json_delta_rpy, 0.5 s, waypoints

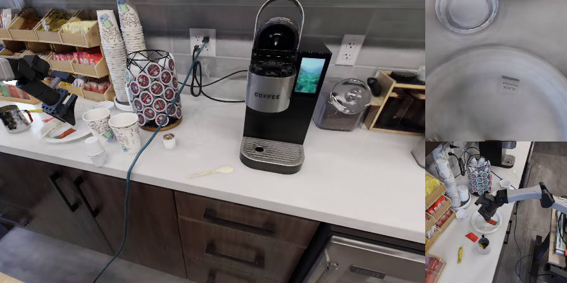R 563 168 43, 53 -7 -84, -15 -99 -1, 50. Camera 70 -580 453, 77 24 -59, 30 -95 0

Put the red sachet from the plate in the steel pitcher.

{"arm": {"position": {"x": -4.3, "y": -0.4, "z": -30.1}, "rotation": {"roll": -0.8, "pitch": 2.3, "yaw": -0.1}}}
